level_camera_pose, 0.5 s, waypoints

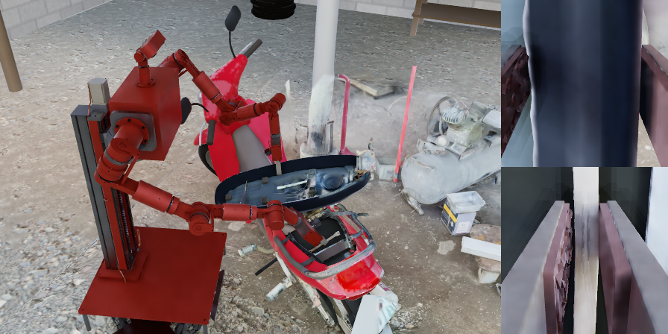R 280 1295 1389, 65 73 20, 38 -9 -92, 10. L 125 1222 1769, 12 99 -2, 3 1 100, 40. Camera 1937, 0 56 83, 100 0 0
R570824597565573520538491408010 L531805692512599498503501600040

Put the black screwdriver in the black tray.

R570824597565573520538491408026 L531805692511599498503502600000
